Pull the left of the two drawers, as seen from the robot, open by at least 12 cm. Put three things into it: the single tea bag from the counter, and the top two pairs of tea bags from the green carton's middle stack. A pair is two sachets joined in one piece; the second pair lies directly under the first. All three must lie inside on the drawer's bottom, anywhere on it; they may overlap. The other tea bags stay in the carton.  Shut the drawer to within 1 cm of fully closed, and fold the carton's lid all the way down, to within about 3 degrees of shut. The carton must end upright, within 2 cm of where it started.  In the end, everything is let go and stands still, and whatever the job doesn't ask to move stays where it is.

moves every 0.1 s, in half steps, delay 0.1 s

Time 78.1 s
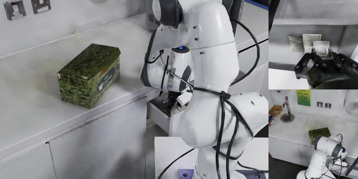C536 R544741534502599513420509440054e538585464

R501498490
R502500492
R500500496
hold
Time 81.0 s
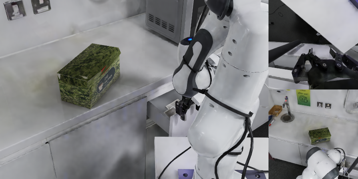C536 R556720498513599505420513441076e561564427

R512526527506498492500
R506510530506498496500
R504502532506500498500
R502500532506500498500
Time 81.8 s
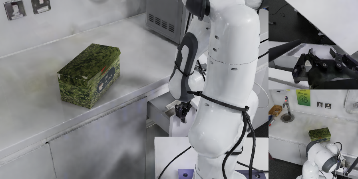C536 R557723501516598508421518441076e552566434

hold
hold
hold
hold
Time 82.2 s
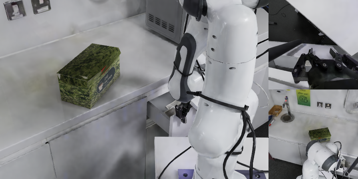C536 R557723502517598508421518441076e551566435

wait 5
R494498502502500502500
R490498507504498504500
R487498513506498504500
R487500513506498504500
R487502513506498504500
R487504515506498504500
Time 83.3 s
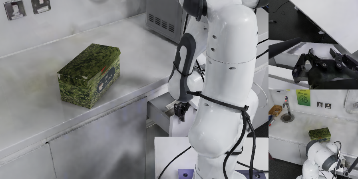C536 R556722503515598510421518441076e551566435

R481504523508498506500
R476502531510498505500
R466502542514496507500
R459502552517496509500
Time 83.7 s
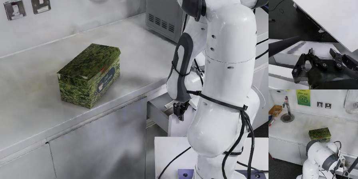C536 R554723506512598513421517441076e550567437

R453502561519494511500
R452502565519494511500
R454502569519494511500
R454502569519496511500
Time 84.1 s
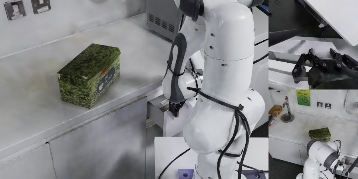C536 R548722512505598521421517441076e549568440

R454502569519496511500
R454504571519496511500
R452504571519496511500
R450506571519496511500
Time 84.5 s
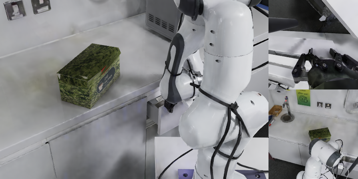C536 R543722520500596529421518441076e549570445

R448506571519496513500
R446506573519496513500
R450508565515496511500
R455508557513496511500
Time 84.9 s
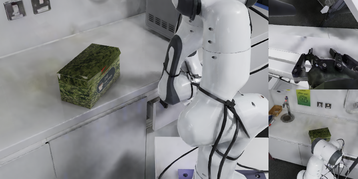C536 R538722527495593537421519441076e548573450

R461508546511496509500
R466508540509498510500
R468508534506498508500
R468510532506498508500
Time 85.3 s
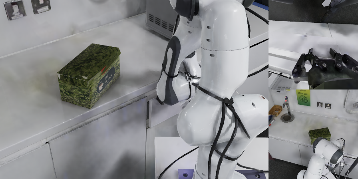C536 R535722532492591541421520441076e548575453

R466510532507498510500
R466510532507498510500
R466508534507498510500
R466508534507498510500
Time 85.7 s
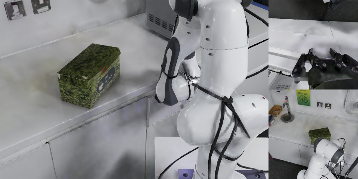C536 R533722535490589544421520441076e548576455

R470508528506498508500
R473508522504498508500
R477508515502498506500
R479510511
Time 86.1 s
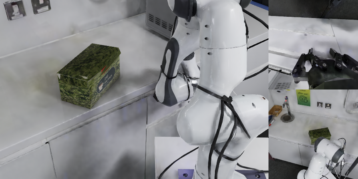C536 R532722537489588546421520441076e547577457

R481510511
R480510509
R480510509
R482508507
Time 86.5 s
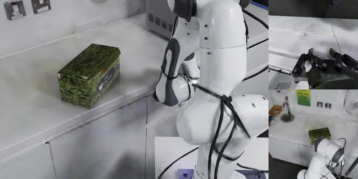C536 R531722537488588545421519441076e547578458

R484504509
R484502509
R484498509
R484498509
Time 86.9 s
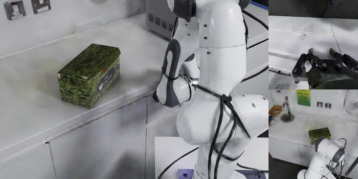C536 R531723537487588545421519441076e547578459

R486498509
R484498509
R486498509
R486498509
R484498509
R484498509
R498490492502498502511
R511482475502498502511
R517458455498500498510
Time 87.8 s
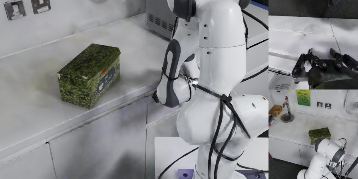C536 R530723537486588545421518441086e548577457

R530434434492502494500
R527402418483504489500
R525378404475506483500
R518362397473508479500
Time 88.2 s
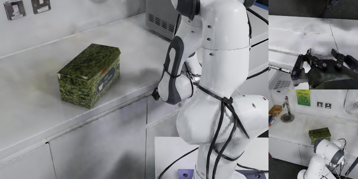C536 R531715534489590542422518440087e550572447

R514356391471508480500
R514370389473508481500
R510390389473506485500
R511432405479502491500
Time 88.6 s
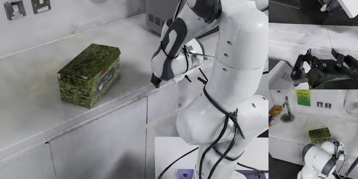C536 R531694527500594533421520442087e555563424

R512470423484502497500
R512500435488500499500
R511516443488500501500
R509518447488500501500
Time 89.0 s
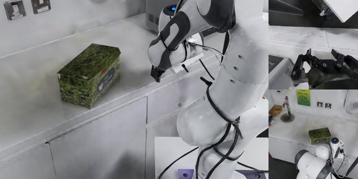C536 R531688524502595531421521442087e557562413

R509516451488500501500
R508508460492498500500
R505500474
R503496486
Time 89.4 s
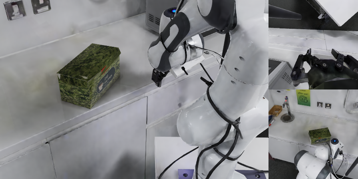C536 R532691518502596527421518441087e558562412

R502496494
hold
hold
R500502504
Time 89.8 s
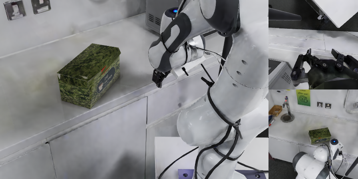C536 R532690517501596527421518441087e559562409

R500502506
R500502504
R500502504
R498502504
R498502504
R498502504
R500502504
R500502504
R500502504
R500502506
R500502506
R500500506
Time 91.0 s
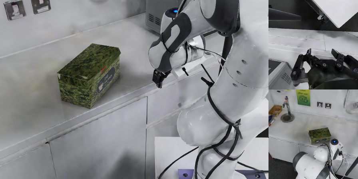C536 R532690517501596527421518441087e559562410

R498500504
hold
hold
hold
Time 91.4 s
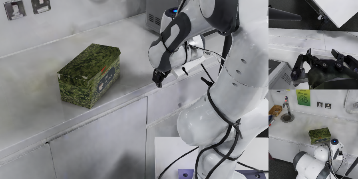C536 R532690518502596527421518441087e558562410

done
